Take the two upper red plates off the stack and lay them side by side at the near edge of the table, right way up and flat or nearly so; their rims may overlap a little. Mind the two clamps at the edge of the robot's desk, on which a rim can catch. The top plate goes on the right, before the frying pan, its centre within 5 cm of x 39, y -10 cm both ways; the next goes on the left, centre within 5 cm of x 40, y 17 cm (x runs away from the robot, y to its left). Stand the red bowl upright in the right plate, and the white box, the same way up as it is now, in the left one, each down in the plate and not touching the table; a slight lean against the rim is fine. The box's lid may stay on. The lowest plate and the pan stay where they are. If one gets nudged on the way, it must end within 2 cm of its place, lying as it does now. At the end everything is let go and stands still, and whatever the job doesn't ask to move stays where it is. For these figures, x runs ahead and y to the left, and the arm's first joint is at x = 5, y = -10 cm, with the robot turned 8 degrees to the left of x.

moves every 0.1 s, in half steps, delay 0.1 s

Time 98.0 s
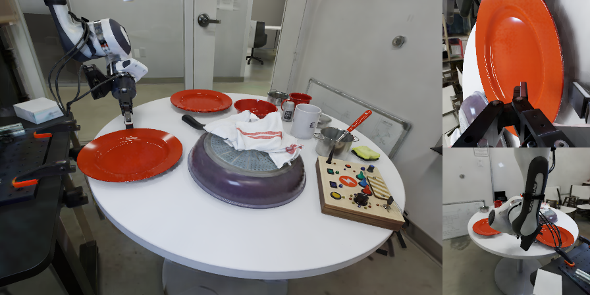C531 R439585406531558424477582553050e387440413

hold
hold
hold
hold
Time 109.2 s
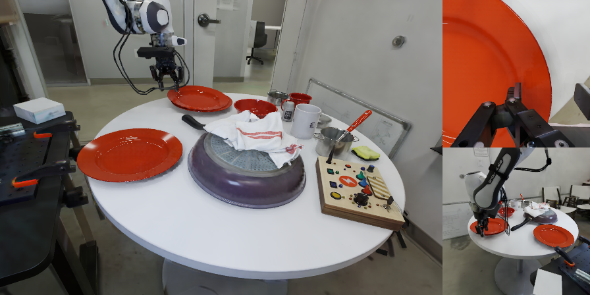C531 R453583490510599497403510522061e408446408

R501500510490498443500
R499494512490496441494
R503490512492496441494
R511490507491496439493
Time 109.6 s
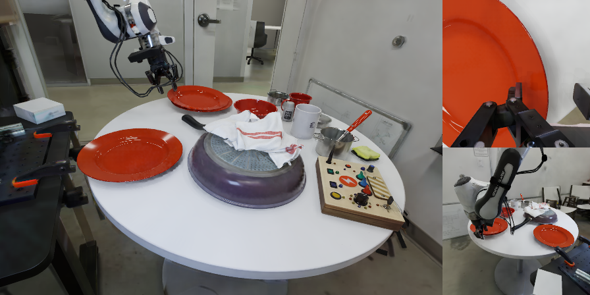C531 R451584490534594490409535521058e397446415

R514492503490498439500
R518494502490498439495
R519496506490496439500
R523496512489496437500
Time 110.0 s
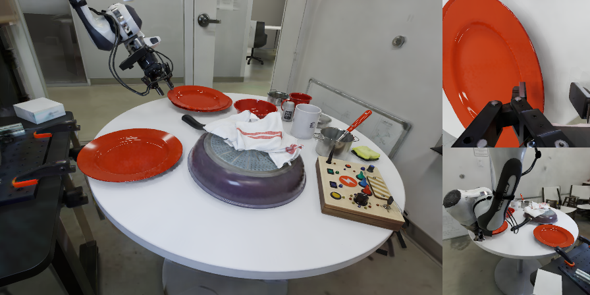C531 R451584489558580485422560518051e383449421

R526496517489496435500
R525496524493494450500
R523496528499492468500
R525492528500492480460
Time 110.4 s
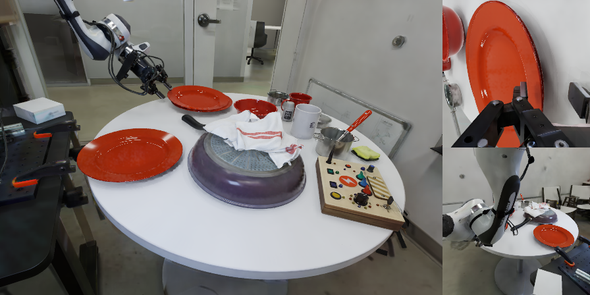C531 R451585487575563480439578514050e373455426

R527484523503494488460
R524482522503494490460
R516484522501494490462
R510490517501496492471
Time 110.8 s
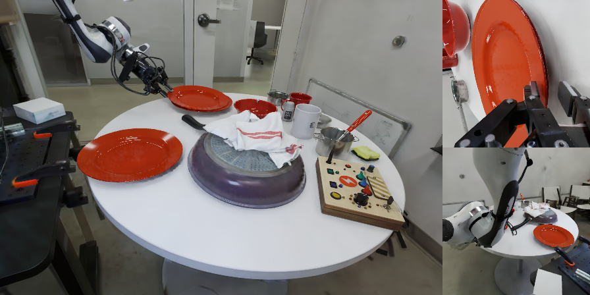C531 R454584489578560481442580513024e372458428

R503498512500496496480
R499502506500498496489
R498502502500498498492
R498502502500500500493
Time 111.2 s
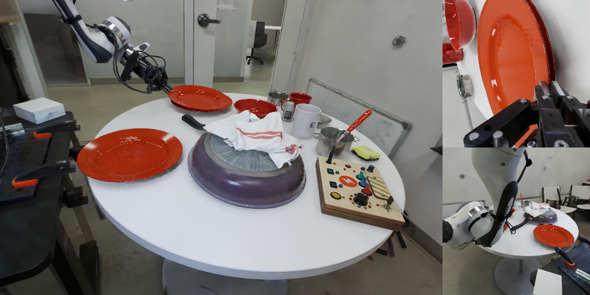C531 R455583490580557482444582512007e372458428

R498502502500500502493
hold
hold
hold
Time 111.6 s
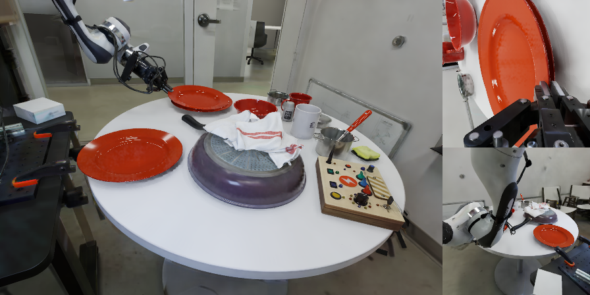C531 R455583491580557482445582512007e371459428

hold
R496482498
R494462497
R494426497
R495396494
R495368486
R492354479
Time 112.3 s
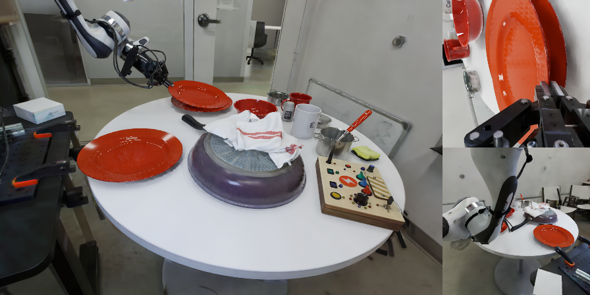C531 R455576493581557483445582514005e371455426

R483348474496500504495
R477348470494500505500
R479388468494500503500
R480430466494500503500
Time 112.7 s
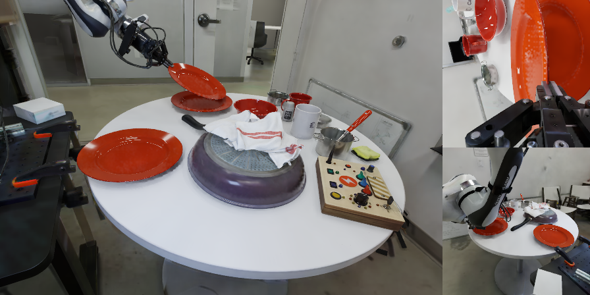C531 R455556495581557484445582515003e371444419

R482468466492500503497
R488488467492502503497
R491490473492502501497
R492488477494502501497
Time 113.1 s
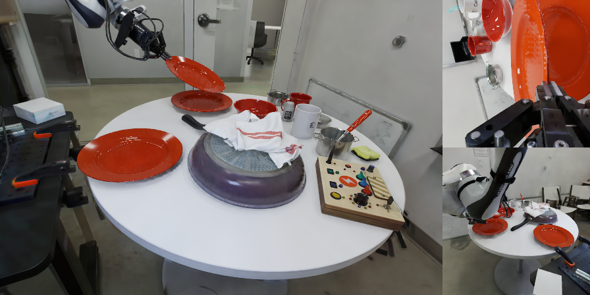C531 R454552493580557484444582514003e371439416

R492486483
R493486489
R495488492
R497494494
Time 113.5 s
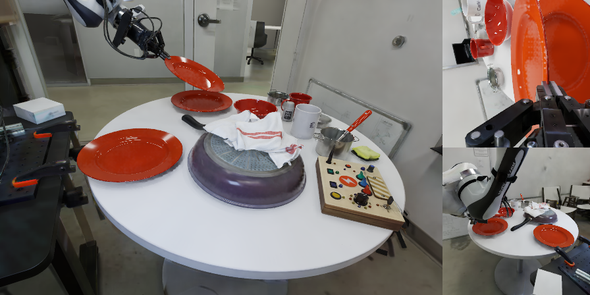C531 R453550491580557482445582512003e370438415

hold
hold
R500504502
R500504504
